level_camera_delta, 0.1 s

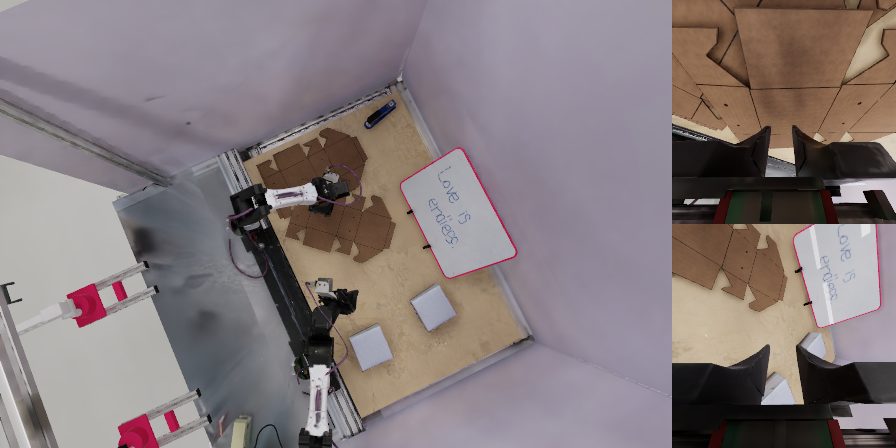R 48 1279 -111, 43 53 73, 78 -62 -1, 41. L -57 1445 180, 0 100 0, 96 0 -27, 36. Camera 1490, 0 100 9, 100 0 0

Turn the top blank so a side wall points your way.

R487514524495489486499 L498502504500501500501
